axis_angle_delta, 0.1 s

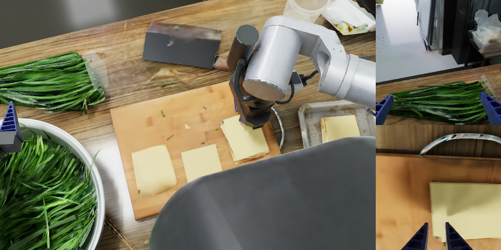R 339 -155 52, 0 0 -100, -100 -5 0, 21. L 432 321 228, 92 -25 -29, -24 -97 4, 103. Camera 128 26 900, 25 -7 -97, -27 -96 0

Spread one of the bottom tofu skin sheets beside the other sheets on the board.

right position: -0.1 0.0 -0.7; rotation: -0.61 0.77 -0.16 0.2; gripper: 2.1
